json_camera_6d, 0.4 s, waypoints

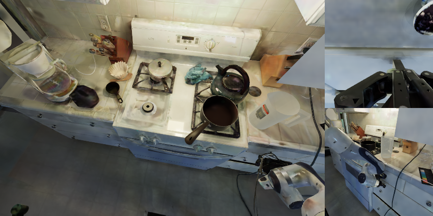R 647 327 995, 12 -32 94, 99 13 -8, 0. Camera 804, 0 -47 -89
{"arm": {"position": [0.647, 0.327, 0.995], "rotation": [0.099, -0.937, -0.335, 0.988, 0.134, -0.083], "gripper": 0.000}}

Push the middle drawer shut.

{"arm": {"position": [0.654, 0.327, 1.006], "rotation": [0.116, -0.936, -0.333, 0.986, 0.150, -0.077], "gripper": 0.000}}
